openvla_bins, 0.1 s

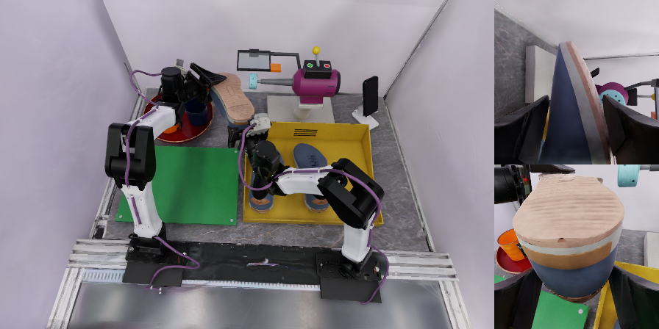R -22 -128 886, -33 -86 40, 93 -21 31, 75. L -100 -284 942, 61 -56 56, 32 -47 -82, 65. Camera 903, 2 -50 -86

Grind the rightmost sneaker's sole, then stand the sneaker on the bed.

128 128 128 128 128 128 215 128 128 128 128 128 128 102
